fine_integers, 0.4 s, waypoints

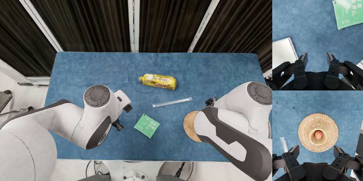R 339 -333 130, 2 2 -100, -100 -3 -2, 75. L 343 73 102, 2 0 -100, -76 -65 -1, 43. Camera 176 -30 851, 38 0 -92, 0 -100 0
33931,-33318,13033,-22395,21639,32,7497,34345,7303,10161,-28506,13085,-248,4329

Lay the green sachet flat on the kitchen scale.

33652,-33959,14362,-22429,22067,-27,7492,35860,-632,7252,-29593,10468,-93,4330
